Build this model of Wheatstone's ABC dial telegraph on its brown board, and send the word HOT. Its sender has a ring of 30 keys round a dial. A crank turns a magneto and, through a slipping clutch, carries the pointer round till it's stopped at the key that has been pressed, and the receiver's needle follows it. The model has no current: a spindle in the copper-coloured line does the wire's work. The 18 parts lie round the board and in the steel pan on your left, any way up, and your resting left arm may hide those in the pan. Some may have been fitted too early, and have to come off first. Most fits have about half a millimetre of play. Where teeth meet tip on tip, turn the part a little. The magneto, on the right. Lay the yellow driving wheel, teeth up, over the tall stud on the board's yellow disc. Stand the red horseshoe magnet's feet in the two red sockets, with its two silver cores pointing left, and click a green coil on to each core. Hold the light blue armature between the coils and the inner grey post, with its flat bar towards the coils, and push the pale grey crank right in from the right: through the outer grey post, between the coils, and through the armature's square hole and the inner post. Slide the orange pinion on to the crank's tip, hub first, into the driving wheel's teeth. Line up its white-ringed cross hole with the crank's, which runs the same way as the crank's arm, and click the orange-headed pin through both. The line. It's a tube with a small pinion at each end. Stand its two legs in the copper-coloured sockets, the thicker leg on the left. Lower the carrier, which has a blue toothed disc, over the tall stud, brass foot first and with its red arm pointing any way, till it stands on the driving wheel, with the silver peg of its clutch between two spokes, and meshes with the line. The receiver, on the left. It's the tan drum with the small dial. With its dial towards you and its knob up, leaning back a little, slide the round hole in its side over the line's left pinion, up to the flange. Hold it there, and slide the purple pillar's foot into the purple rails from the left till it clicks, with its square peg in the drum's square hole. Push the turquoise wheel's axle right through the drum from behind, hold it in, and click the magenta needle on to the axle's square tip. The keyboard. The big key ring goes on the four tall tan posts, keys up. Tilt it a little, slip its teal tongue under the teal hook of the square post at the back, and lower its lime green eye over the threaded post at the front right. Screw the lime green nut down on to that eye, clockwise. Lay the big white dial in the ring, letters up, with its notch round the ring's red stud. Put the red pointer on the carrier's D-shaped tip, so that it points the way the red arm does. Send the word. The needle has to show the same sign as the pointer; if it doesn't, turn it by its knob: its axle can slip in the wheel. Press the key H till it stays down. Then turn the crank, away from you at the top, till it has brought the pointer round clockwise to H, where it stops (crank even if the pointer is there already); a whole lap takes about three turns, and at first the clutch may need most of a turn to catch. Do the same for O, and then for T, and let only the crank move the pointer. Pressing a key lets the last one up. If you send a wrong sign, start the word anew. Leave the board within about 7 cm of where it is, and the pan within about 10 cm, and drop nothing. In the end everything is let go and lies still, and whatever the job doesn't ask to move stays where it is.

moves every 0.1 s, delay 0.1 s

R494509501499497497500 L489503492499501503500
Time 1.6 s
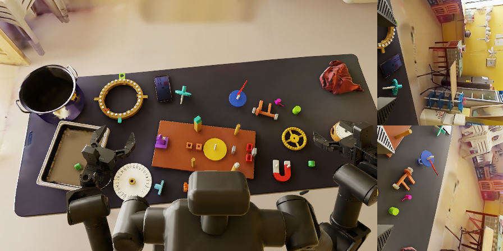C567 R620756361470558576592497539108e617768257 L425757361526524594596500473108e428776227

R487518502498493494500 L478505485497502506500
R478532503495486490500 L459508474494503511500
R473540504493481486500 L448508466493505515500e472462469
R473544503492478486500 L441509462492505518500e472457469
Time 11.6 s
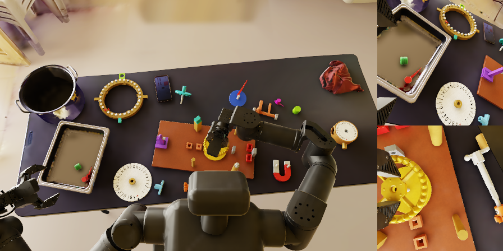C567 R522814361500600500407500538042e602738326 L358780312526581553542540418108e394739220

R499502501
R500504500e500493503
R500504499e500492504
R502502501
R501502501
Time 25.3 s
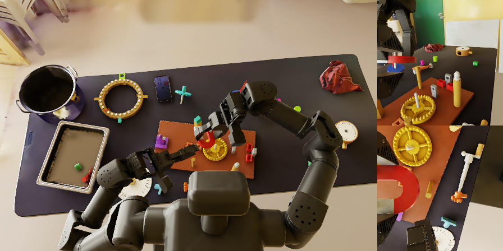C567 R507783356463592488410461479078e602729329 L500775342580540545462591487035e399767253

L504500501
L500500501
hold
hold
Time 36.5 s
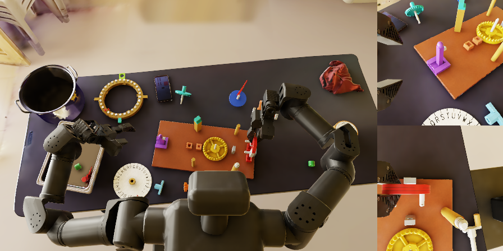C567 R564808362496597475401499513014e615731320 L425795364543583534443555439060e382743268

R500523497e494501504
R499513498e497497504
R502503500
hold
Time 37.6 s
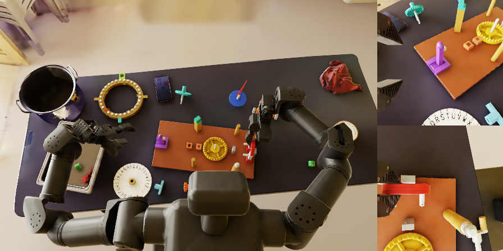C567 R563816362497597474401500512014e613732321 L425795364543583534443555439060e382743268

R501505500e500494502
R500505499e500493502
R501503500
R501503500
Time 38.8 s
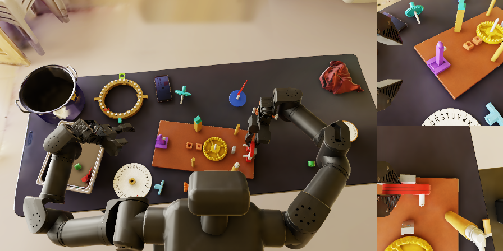C567 R564820362497597474401501512014e611731323 L425795364543583534443555439060e382743268

R501502499
R501502499
R500502499
R500502499
R501502499
R501502499
R500502499
R500502499
R501502499
R500501500
R500500500
R500500500500500500514
R500501500500500500510
R500501500500500500508
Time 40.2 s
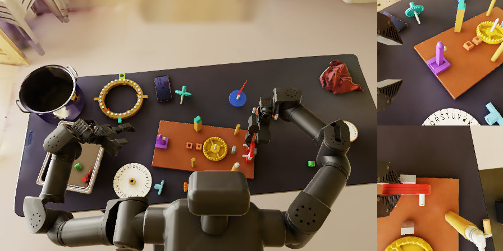C567 R564820362497597474401500512018e611730323 L425795364543583534443555439060e382743268

hold
hold
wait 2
R500489502
R501478505
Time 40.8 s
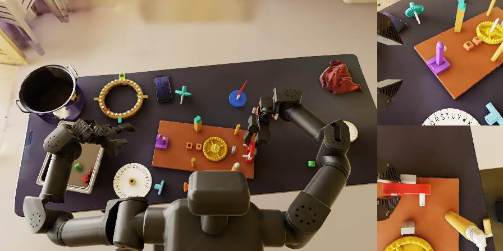C567 R564820362497597474401501512023e611730323 L425795364543583534443555439060e382743268

R504467509502500500500
R508463508504499500500
R530470499510498500536
R551478491514496499536
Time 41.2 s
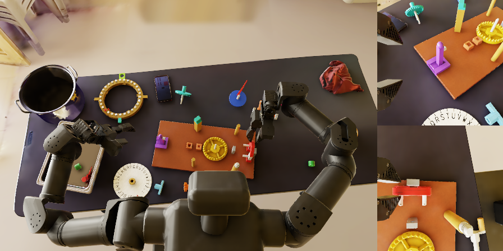C567 R566808364498598478401500510027e616725320 L425795364543583534443555439060e382743268

R561494484512497499527
R556505483509498500511
R556514481506499499500
R555517481505499499500
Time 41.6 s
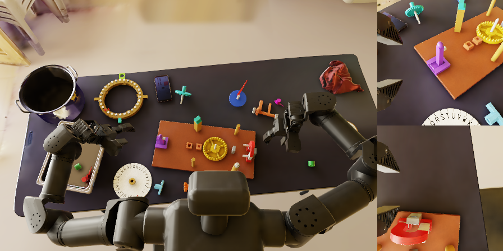C567 R590807359499600494400499505058e631720305 L425795364543583534443555439060e382743268

R555518481503500499500
R555519480502500499500
R555519481502500500500
R556519481502501500500
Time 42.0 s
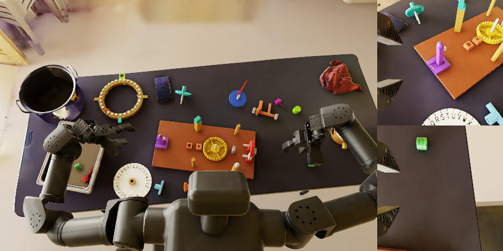C567 R612815352499600499400499503058e637719293 L425795364543583534443555439060e382743268

R553516483
R550515482
R536510488
R524505491500500499500
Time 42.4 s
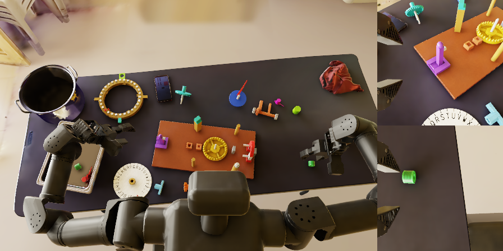C567 R632822346499600501400499503058e640718287 L425795364543583534443555439060e382743268

R510501497
R504500498
hold
hold
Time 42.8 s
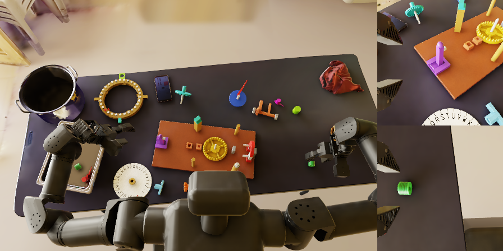C567 R636823345500600501400500503058e640718286 L425795364543583534443555439060e382743268

R501510500500502500500
R502521500
R501526498499501500500
R500525498
R500522499
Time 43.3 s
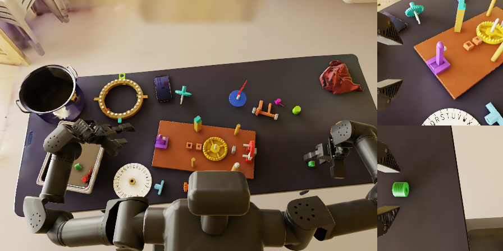C567 R637831345500600501400500505058e640720288 L425795364543583534443555439060e382743268

R500519498
R500510499499501500480
R500503499499501500480
R500500501500500500484
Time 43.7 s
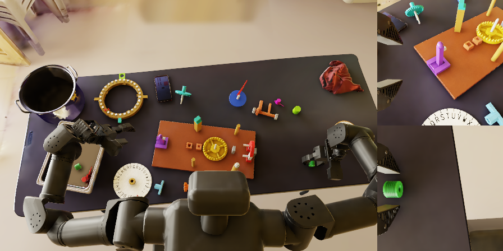C567 R637837344500600500400500506049e639722289 L425795364543583534443555439060e382743268

R500500501500500500493
hold
hold
hold
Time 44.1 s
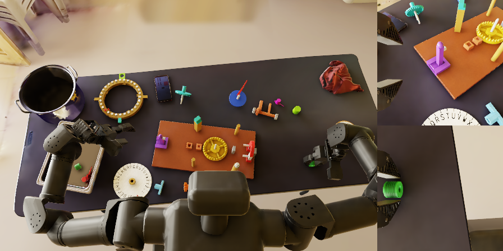C567 R637837344500600500400500506038e638722290 L425795364543583534443555439060e382743268

hold
R500500500500500500462
R500500500500500500462
R500500500500500500472
R500500500500500500474
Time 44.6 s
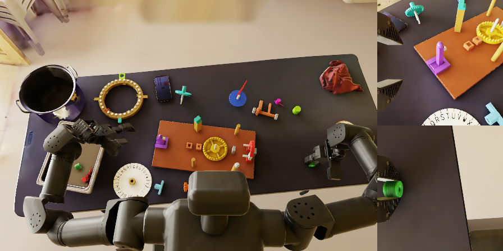C567 R637837344500600500400500506026e638722290 L425795364543583534443555439060e382743268

R500500500500500500474
R500500500500500500474
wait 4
R500488500
R500476500
R498468503501492500490
R494467504501484500490
